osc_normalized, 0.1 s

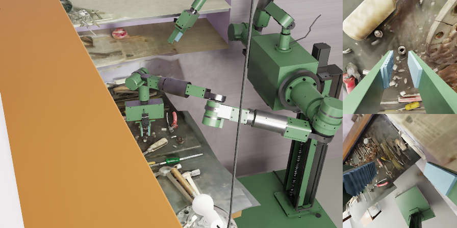R 342 -396 280, 56 -1 -83, -53 -77 -35, 86. L 567 -37 43, 0 0 -100, 100 -10 0, 25. Camera 860 1476 1220, -21 -79 -58, -97 26 0

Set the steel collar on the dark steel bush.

[0.000, 0.000, 0.000, 0.000, 0.000, 0.000, -0.98, 0.008, 0.004, -0.024, 0.000, 0.000, 0.000, 0.42]
